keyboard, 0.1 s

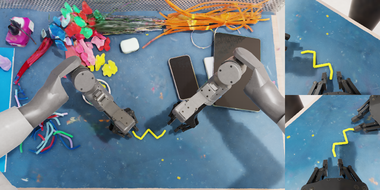R 98 966 112, -54 69 -48, -66 0 75, 23. L -32 986 95, 53 69 -50, -69 0 -72, 22. Camera 1018, 0 98 21, 100 0 0

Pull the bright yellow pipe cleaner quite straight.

R> a7 f5 s5 q3 x1 L> d1 f1 i1 e3 x1
